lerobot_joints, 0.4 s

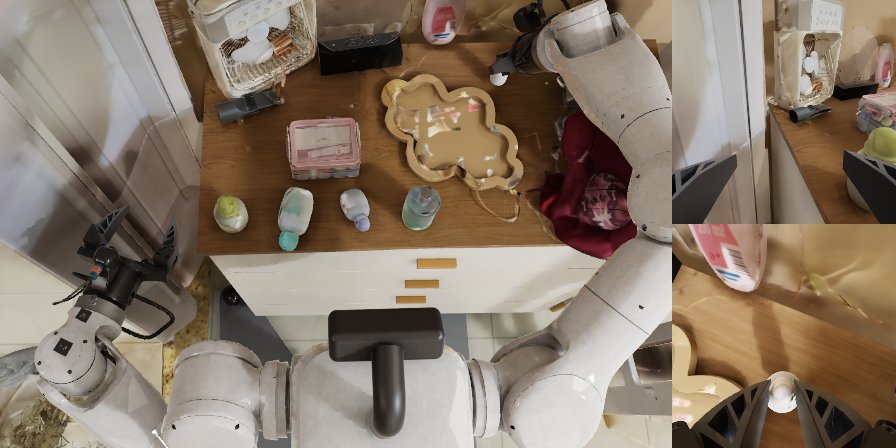R joints 32 -53 -57 -66 112 42 19, 606 -280 77, 42 20 -89, 41 -91 -1, 18. L joints 120 -88 -155 -138 -18 39 -68, 295 359 117, 93 -27 -26, -28 -96 2, 90. Camera -16 60 1083, 29 -1 -96, -2 -100 1
{"right_j1.pos": 31.5, "right_j2.pos": -53.1, "right_j3.pos": -57.1, "right_j4.pos": -66.4, "right_j5.pos": 111.6, "right_j6.pos": 41.8, "right_j7.pos": 18.7, "right_grip.pos": 20, "left_j1.pos": 119.7, "left_j2.pos": -88.1, "left_j3.pos": -155.4, "left_j4.pos": -137.6, "left_j5.pos": -18.0, "left_j6.pos": 38.5, "left_j7.pos": -68.4, "left_grip.pos": 100}

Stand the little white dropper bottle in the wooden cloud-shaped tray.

{"right_j1.pos": 32.4, "right_j2.pos": -56.0, "right_j3.pos": -57.0, "right_j4.pos": -66.8, "right_j5.pos": 105.1, "right_j6.pos": 39.6, "right_j7.pos": 27.6, "right_grip.pos": 0, "left_j1.pos": 119.7, "left_j2.pos": -88.1, "left_j3.pos": -155.4, "left_j4.pos": -137.6, "left_j5.pos": -18.0, "left_j6.pos": 38.5, "left_j7.pos": -68.4, "left_grip.pos": 100}
